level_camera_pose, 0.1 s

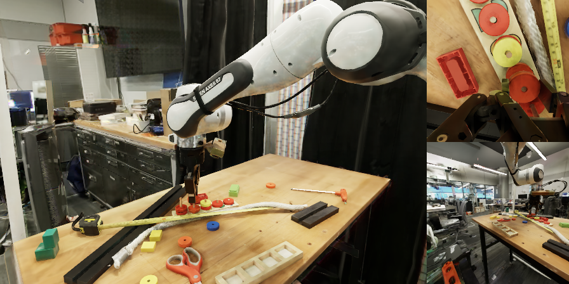R -74 347 744, 0 100 0, -8 0 -100, 35. Camera 407, -1 22 97, 100 3 0
R481587436500600500492500400035

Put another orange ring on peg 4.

R482588436499600500492500400000
